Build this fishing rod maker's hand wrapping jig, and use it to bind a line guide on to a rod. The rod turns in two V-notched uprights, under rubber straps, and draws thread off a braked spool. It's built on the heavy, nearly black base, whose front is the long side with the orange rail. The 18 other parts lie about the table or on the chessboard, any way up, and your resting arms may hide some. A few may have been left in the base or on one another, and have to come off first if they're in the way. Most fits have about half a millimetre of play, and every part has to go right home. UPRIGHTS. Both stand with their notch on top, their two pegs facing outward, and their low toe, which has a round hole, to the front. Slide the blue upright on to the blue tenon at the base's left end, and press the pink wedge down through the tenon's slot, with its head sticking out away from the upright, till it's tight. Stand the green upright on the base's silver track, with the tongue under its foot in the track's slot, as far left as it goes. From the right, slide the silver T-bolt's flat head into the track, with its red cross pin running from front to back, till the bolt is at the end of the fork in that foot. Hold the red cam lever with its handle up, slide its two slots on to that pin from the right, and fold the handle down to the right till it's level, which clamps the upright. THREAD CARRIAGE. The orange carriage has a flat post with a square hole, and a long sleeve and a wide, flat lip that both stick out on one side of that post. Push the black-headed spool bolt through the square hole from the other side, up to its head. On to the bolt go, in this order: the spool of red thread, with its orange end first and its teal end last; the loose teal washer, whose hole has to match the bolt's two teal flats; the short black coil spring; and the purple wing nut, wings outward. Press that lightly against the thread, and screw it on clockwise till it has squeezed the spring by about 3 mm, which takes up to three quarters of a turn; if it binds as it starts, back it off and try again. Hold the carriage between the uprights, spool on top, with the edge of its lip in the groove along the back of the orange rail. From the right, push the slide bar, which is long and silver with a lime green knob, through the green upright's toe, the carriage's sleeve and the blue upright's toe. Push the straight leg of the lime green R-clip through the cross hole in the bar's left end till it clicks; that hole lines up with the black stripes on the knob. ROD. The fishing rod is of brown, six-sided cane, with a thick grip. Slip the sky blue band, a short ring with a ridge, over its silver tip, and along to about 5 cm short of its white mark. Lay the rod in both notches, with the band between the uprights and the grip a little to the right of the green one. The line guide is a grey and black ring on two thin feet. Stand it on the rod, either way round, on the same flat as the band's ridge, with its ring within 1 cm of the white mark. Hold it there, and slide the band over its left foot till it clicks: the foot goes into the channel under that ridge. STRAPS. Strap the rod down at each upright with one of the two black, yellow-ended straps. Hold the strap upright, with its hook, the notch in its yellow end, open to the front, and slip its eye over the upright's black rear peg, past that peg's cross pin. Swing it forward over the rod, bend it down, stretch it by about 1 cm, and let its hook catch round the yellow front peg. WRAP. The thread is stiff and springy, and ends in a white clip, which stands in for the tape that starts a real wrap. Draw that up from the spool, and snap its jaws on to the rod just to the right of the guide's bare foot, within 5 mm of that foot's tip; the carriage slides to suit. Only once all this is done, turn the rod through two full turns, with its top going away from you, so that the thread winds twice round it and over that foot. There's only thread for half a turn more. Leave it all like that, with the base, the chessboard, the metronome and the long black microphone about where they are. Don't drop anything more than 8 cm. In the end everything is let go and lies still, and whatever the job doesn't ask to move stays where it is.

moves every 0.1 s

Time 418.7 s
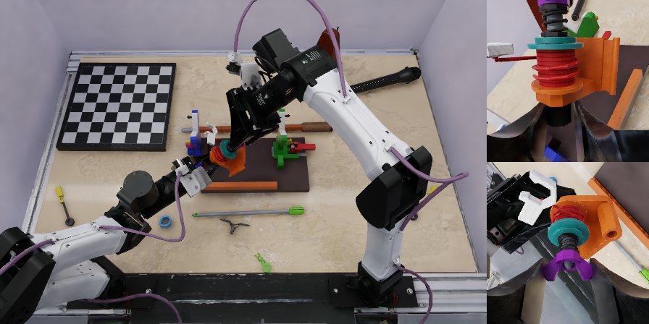C561 R497680359435576499566557550044 L485696357580501560553545428025

R498504500481522500490
R498504500481522500490
R498504500481522500490
R499504501482522500490
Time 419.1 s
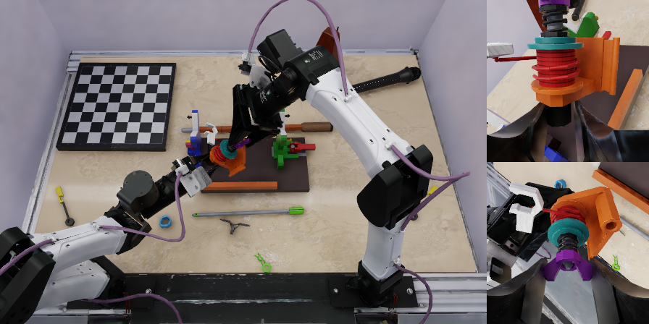C561 R497681359435576499574563523044 L485696357580501560553545428025

R499504501482522500490
R499503501483522500490
R499502500483522500490
R499500500484522500490 L500497500
